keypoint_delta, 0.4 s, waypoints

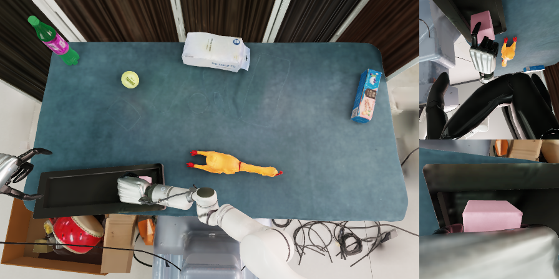R -266 840 47, -11 99 4, -99 -10 -6, 81, tips -21 77 135, -30 146 143, -31 76 88, -43 82 70, -59 83 59. L -457 632 66, 76 65 -3, 18 -16 97, 104, tips 31 65 137, 45 159 139, 41 79 87, 54 82 72, 65 80 56. Camera 899, -2 97 25, 100 2 0

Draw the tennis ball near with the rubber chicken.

R499487500507500502494499501t500501500i500499500 L504501502500499501501500501
